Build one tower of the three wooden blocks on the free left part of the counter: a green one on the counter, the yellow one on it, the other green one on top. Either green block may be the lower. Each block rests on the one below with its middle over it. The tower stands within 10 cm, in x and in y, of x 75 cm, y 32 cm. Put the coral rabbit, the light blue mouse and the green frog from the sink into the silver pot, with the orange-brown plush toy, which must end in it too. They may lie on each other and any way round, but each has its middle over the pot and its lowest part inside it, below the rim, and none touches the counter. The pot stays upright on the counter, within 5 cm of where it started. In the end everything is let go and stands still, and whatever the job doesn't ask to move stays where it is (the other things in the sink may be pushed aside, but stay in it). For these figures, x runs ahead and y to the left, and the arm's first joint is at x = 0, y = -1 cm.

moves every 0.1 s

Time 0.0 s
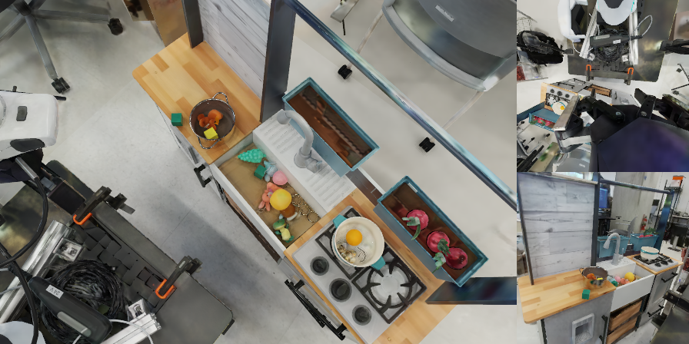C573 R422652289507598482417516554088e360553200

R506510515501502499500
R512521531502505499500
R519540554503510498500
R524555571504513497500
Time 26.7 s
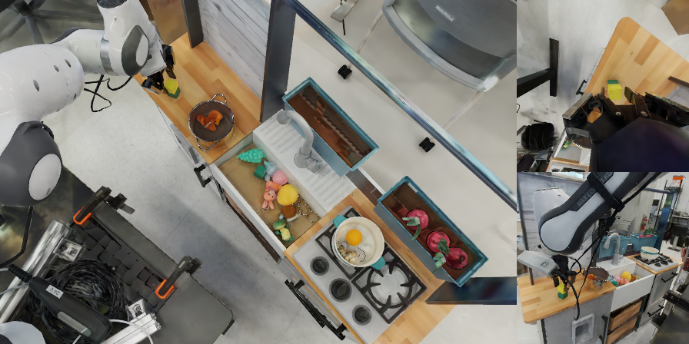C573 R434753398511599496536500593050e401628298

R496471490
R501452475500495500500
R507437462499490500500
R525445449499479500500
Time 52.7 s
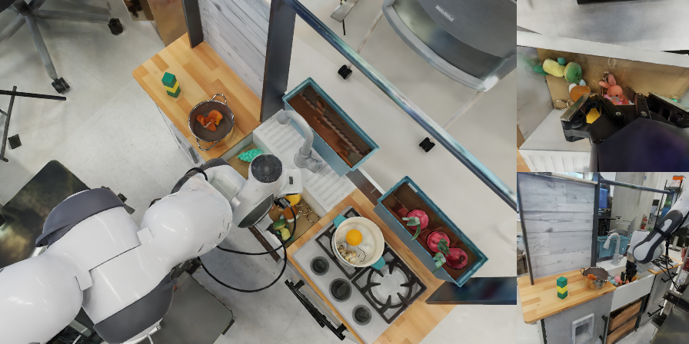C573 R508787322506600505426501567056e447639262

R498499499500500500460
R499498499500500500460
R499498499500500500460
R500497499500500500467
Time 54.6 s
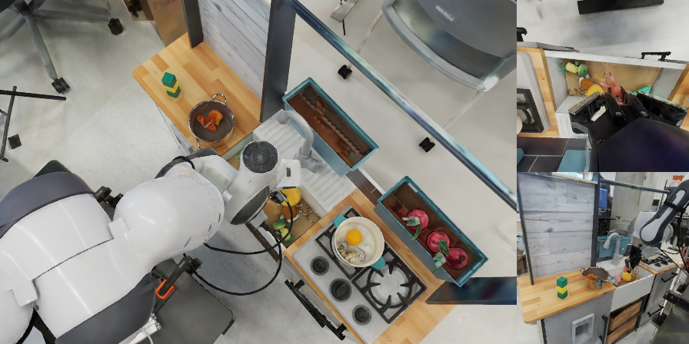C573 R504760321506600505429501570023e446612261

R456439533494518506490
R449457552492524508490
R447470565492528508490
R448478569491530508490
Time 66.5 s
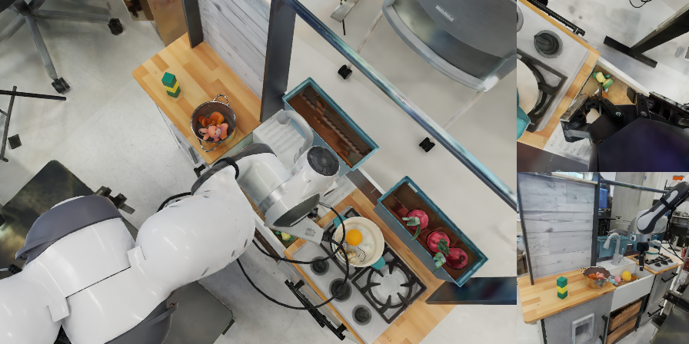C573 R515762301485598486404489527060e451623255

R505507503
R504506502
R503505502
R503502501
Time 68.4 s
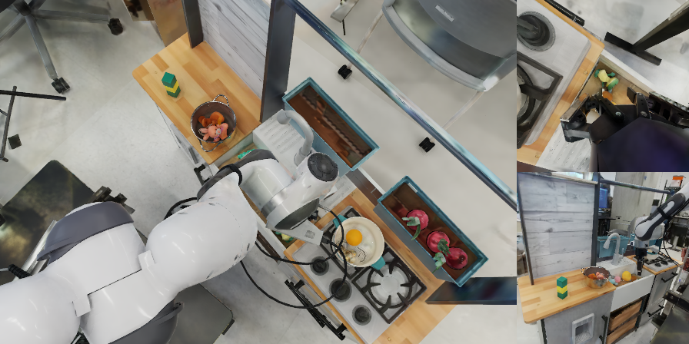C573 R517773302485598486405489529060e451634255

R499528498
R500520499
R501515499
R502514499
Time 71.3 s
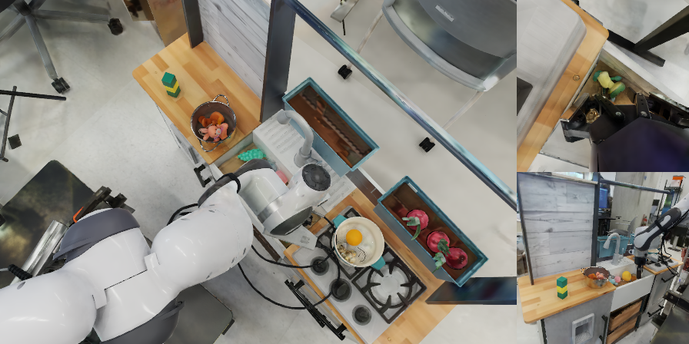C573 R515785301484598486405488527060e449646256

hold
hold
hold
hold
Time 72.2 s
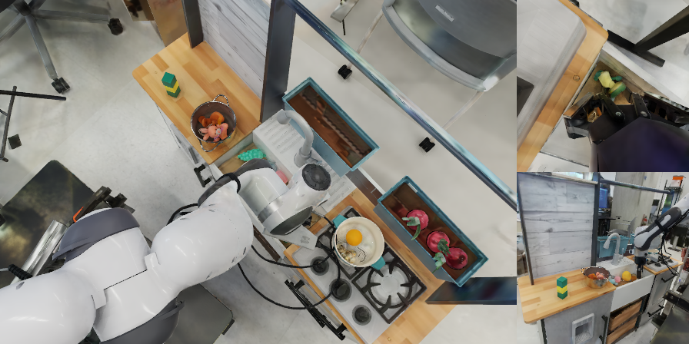C573 R515784300484598486405488527041e450645256

R500501500500500500460
R500500500500500500465
R500500500500500500475
R500501500500500500484
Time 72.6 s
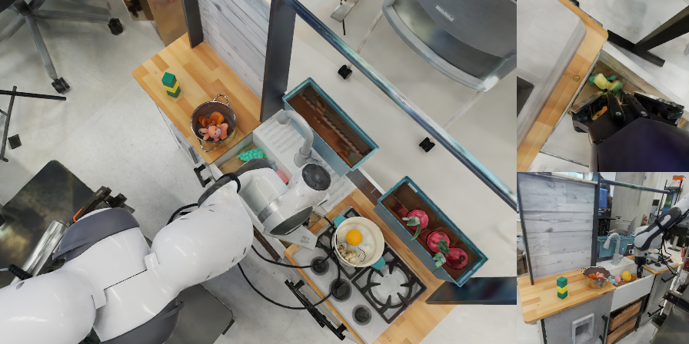C573 R515784300484598486405488527014e450645256

R500500500500500500486
R500500500500500500486
R500500500500500500486
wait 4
R497484498
R493467496
R491441495
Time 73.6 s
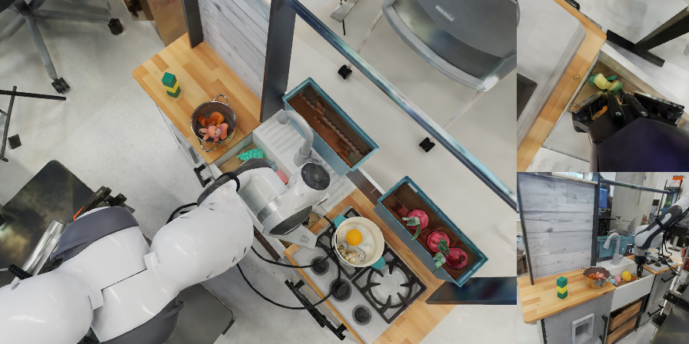C573 R515781301485598487404489527014e450640256

R490419494
R489409497
R486406501499503501490
R473416515500505500490
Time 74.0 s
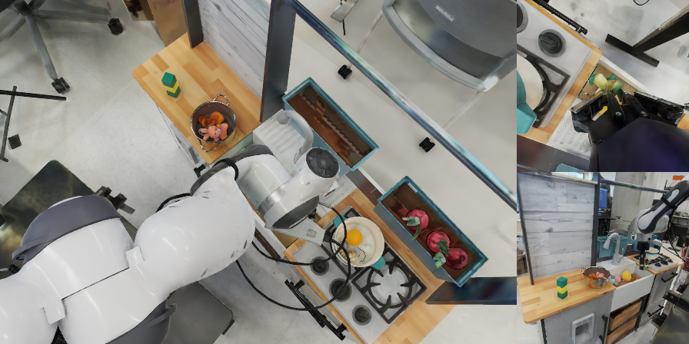C573 R516758302487598488404490527014e450619255

R460427527500507499490
R448450545500508498490
R442468559500509495490
R438482568501510493490
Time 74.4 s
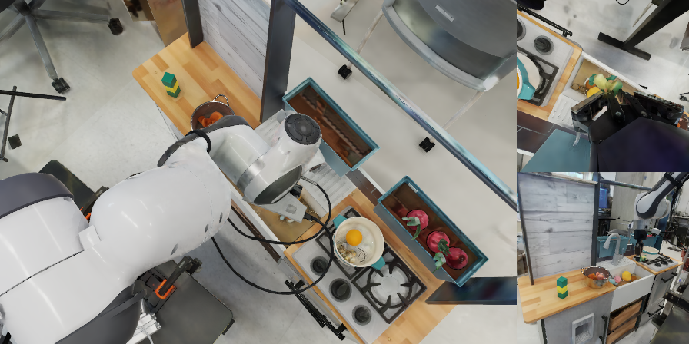C573 R504742315489599489406493533014e444603258

R437488570502511492490
R438488569502512492490
R441486566502512492490
R450490572502511491490
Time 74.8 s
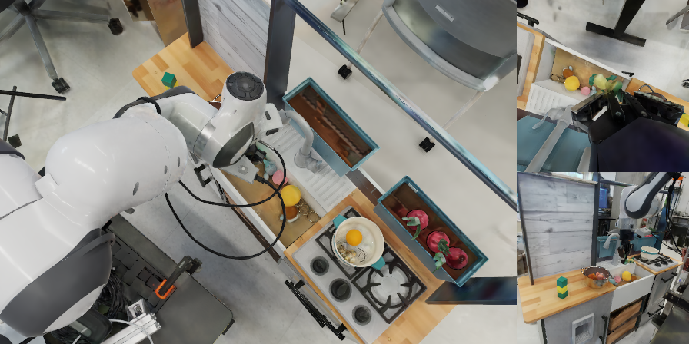C573 R484740337495600493410498543014e435599268

R458495578502511491490
R472506583502509492490
R486515587502508494490
R499522577501506496490
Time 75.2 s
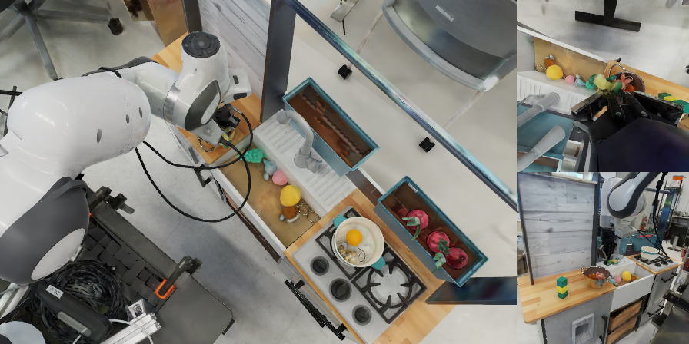C573 R472739360501600496413503549014e427602278

R506526564500504498490
R505519539499503499490
R501509520499503499490
R501503509498503499490
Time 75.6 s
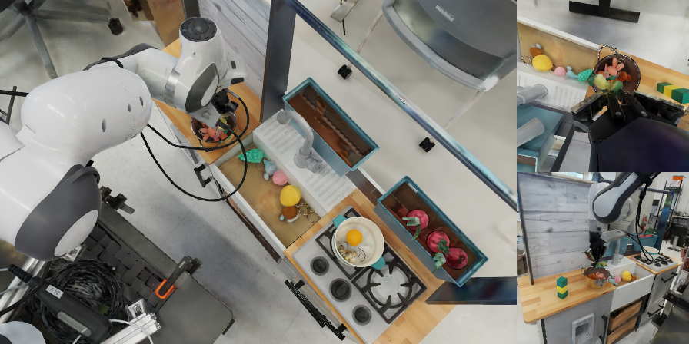C573 R471743370502600497414504551014e425612284

R501499506
R502499506
R501499505
R501500505
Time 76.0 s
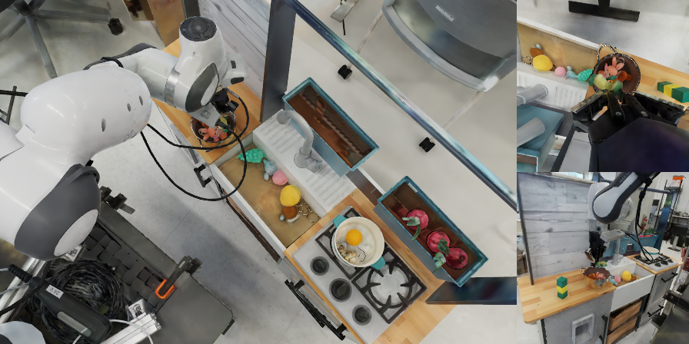C573 R471743370503600497414504551014e425612284

R501500504
R501500505
R501502505
R502504503
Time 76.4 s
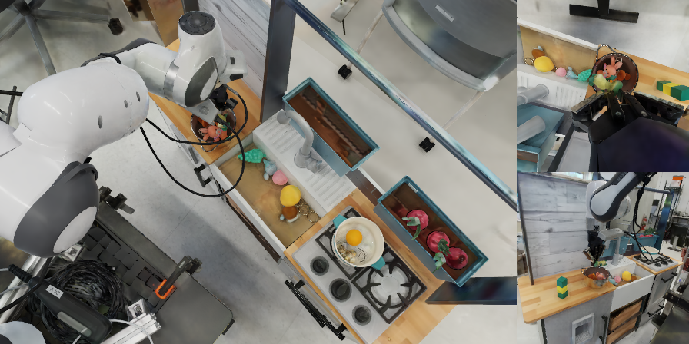C573 R471742371503600495415505552013e424612284

R502504501
R502503500
R502501499
hold
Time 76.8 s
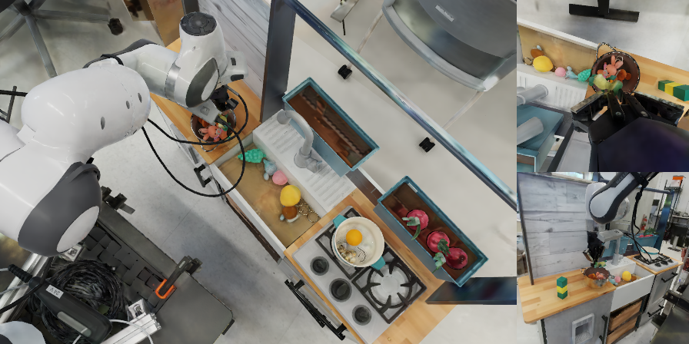C573 R471743372503600495415505553013e424614285

hold
hold
hold
hold
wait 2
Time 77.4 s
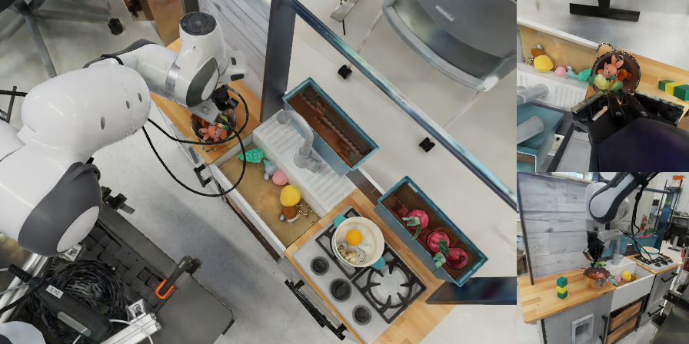C573 R472743371503600495415506552013e424614285

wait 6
R498499499
R498499500
R498503501500503500490
R498508503500507499490
R497514505500509498490
R497521506500510497490
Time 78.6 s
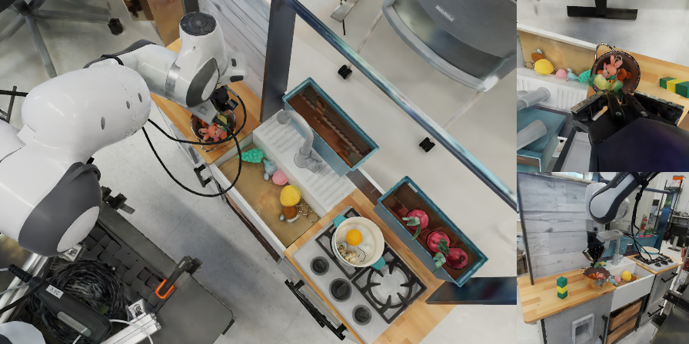C573 R471744371503600494419506558013e424615285

R498528507500507497490
R502533508500504497490
R504531507501501497490
R504527505502500497490
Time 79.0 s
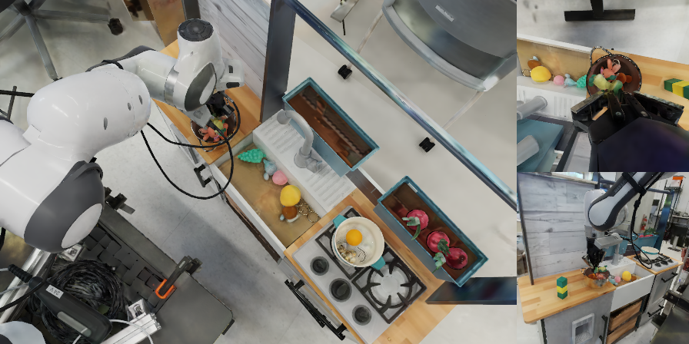C573 R469750370503600492421507561013e424618286

R505519505502500497490
R505513507502500497490
R506508508502500497533
R506507509502500497533
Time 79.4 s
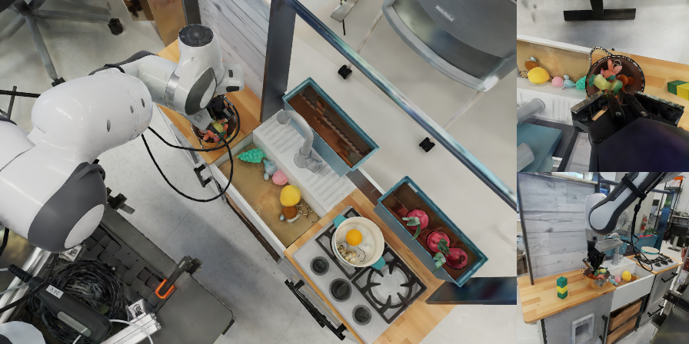C573 R469752370503600492421507561019e424619286

R506507509502500497532
R506507508502500497522
R504507507502500498512
R502507506
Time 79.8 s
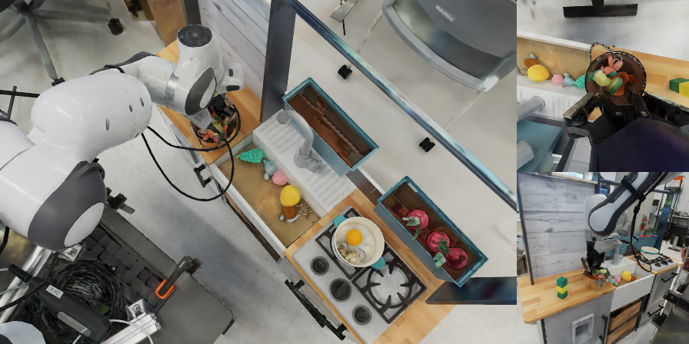C573 R470753371505600493421508561046e423621287

R501505504
R501502502
hold
hold
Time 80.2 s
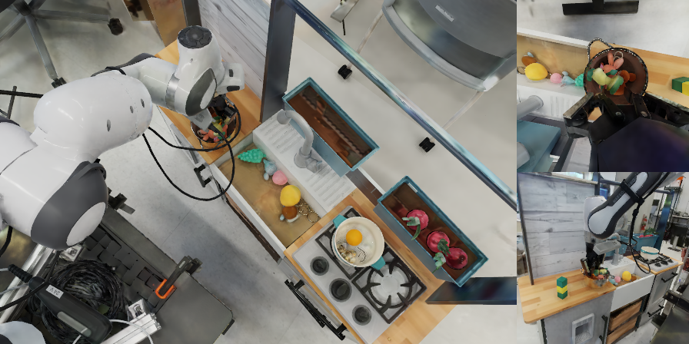C573 R471754372506600494421508561046e423622287

R499498500
R498499499
R498499499
R498499498
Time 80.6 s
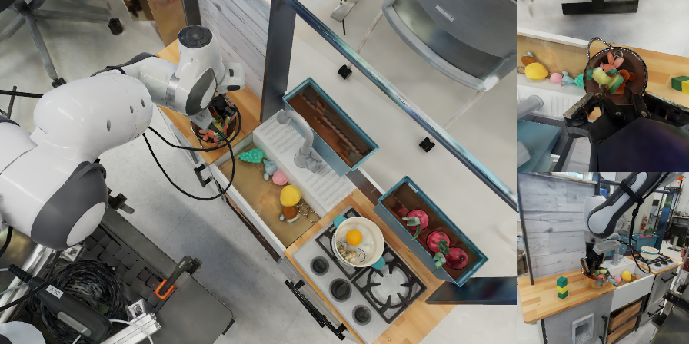C573 R471754372506600494422508562046e423622287

R498499498
R499499498
R499499498
R499499498
R499499498
R499499498
R499499498
R499499498
R499499498
R499499498
R499499498
R499499498
R499499498
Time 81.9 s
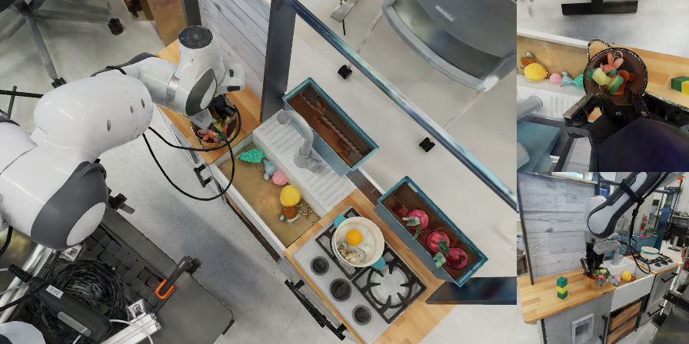C573 R471754372505600494422508562046e423622287

hold
hold
R500498500
R500498500
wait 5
R497485496
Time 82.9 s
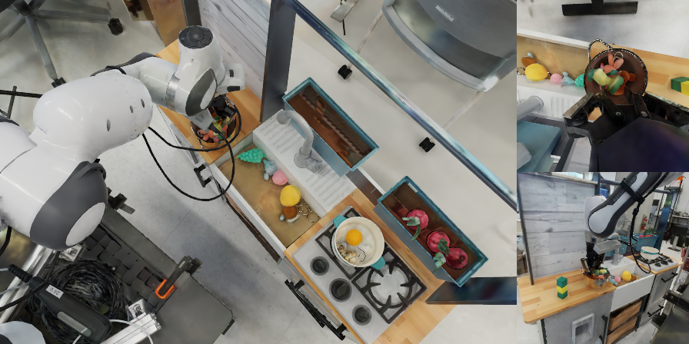C573 R471754372505600494421508561046e423621287

R494470491
R494447486
R494429481502500500500
R504424473506500499500
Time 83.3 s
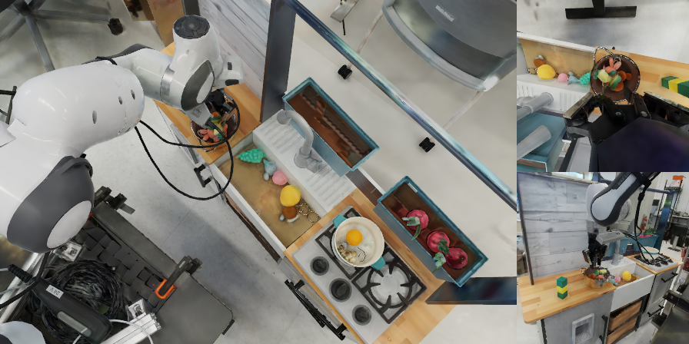C573 R471741369505600495421508561046e423609284

R513426466510500499500
R532453457517499499500
R548479451522499499500
R559514452524499498500
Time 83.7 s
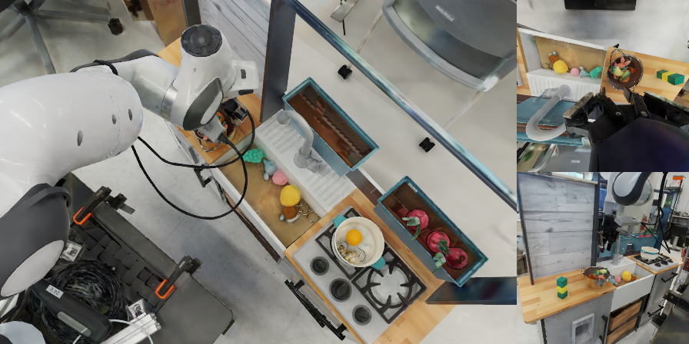C573 R482726358506599510421499562046e428593272

R565539458524500498500
R560564475521500498500
R555580493519500498500
R541585508515500498500
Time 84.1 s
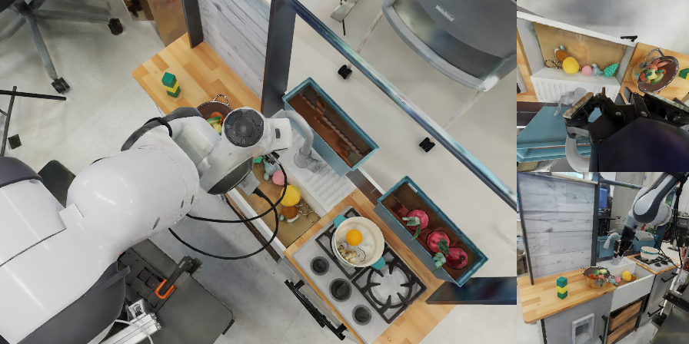C573 R499741343506596527421489560046e442601260

R533583517512500498500
R523569520509501498500
R518555520507501497500
R511534514506501497500
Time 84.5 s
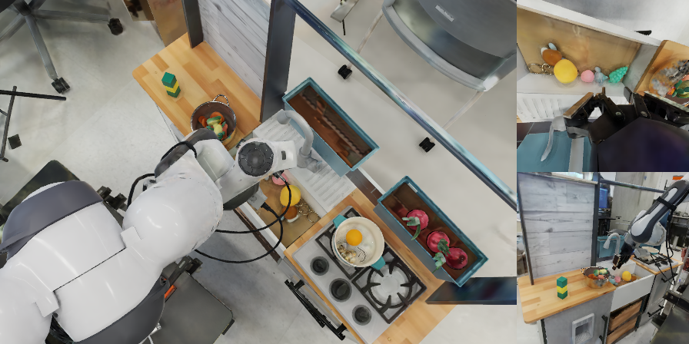C573 R501760344505595532421485559046e449619259

R506519507505501497500
R507509506504501497500
R508504506504501497500
R508503506503501497500
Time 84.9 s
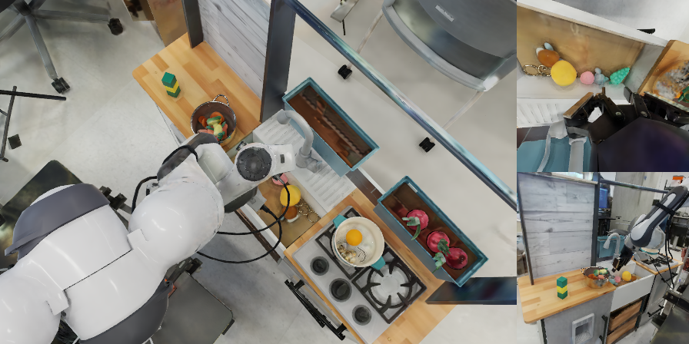C573 R502763344506594533421484559046e449623259

R507504506503501498500
R506504506503501498500
R506504506503501498500
R505505505502501498500
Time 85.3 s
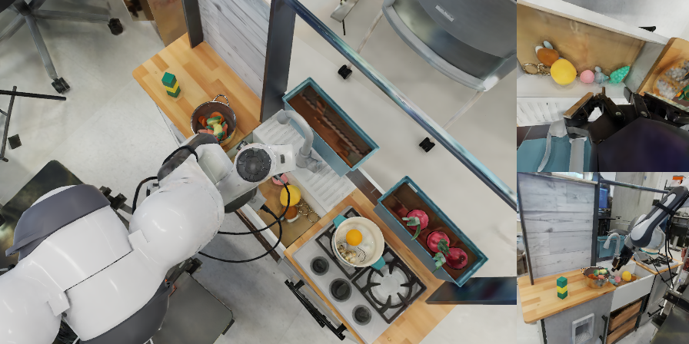C573 R502763344507594535421484559046e449623259

R504505504
R504504504
R504502504
R503501503
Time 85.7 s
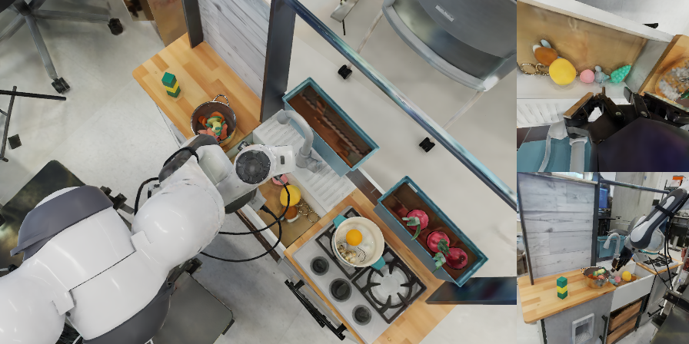C573 R503764345508593536421484559046e449625259

R502500502
hold
hold
hold
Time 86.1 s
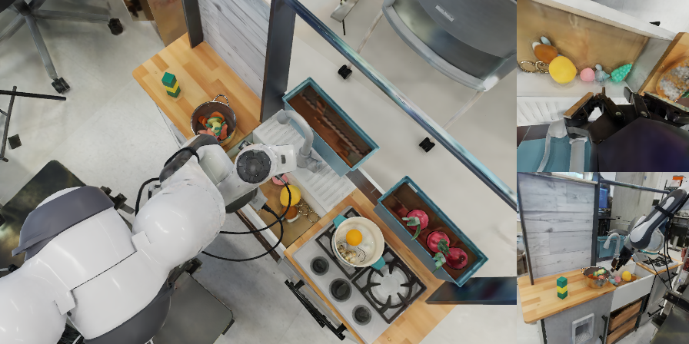C573 R503764346509593536421485559046e449625259

hold
hold
hold
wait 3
R506515503
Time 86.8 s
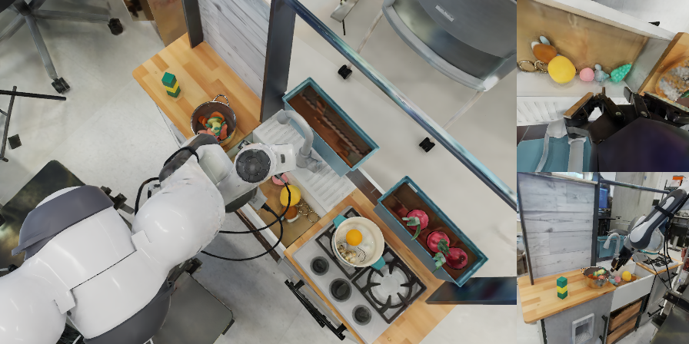C573 R503764346509593536421485559046e449626259

R512531509
R513542510500502501500
R513548510
R508541505
